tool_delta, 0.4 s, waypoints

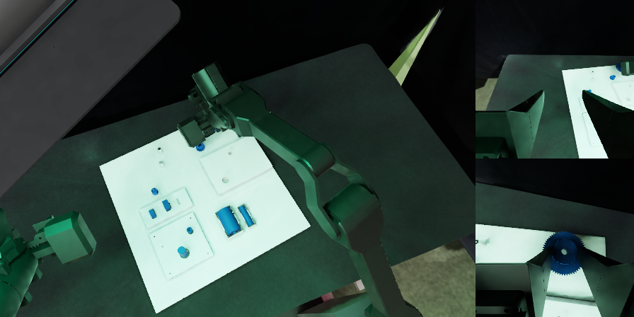R -82 694 445, -32 82 47, 82 0 57, 28. L -314 475 115, -27 66 70, 93 -1 36, 50. Camera 757, -2 90 43, 100 2 0

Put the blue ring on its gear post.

R492369492512500484472 L500500500500500500499
